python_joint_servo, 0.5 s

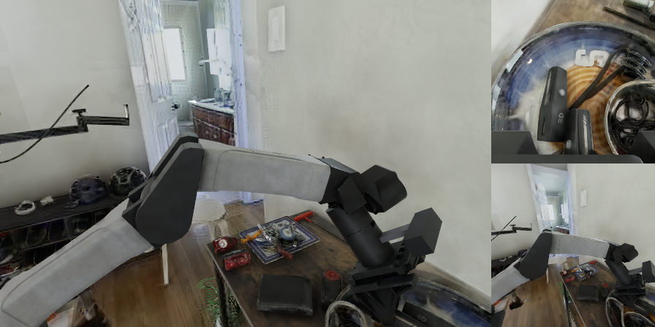R joints -10 151 135 -49 33 49, 556 -166 46, 25 -60 -76, -92 -40 1, 33. Camera 218 -370 438, 40 86 -33, 90 -44 -6
arm.servo_j([-0.177, 2.640, 2.363, -0.857, 0.580, 0.848])
arm.gripper.move(0.033)

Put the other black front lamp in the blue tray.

arm.servo_j([-0.184, 2.657, 2.371, -0.817, 0.579, 0.861])
arm.gripper.move(0.000)
